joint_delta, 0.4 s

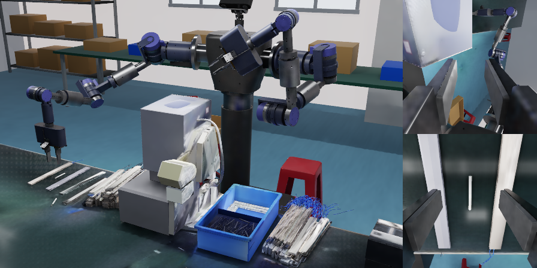R joints 136 -42 -95 -58 40 110 -6, 580 -632 93, -1 0 -100, 1 -100 0, 53. L joints 10 87 -88 -94 -74 119 -84, 466 130 574, 0 -82 -57, 0 -57 82, 25. Camera 1900 838 899, -83 -44 -34, -47 88 0

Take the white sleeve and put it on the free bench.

R543514501478498558503499 L500500500500500500500499
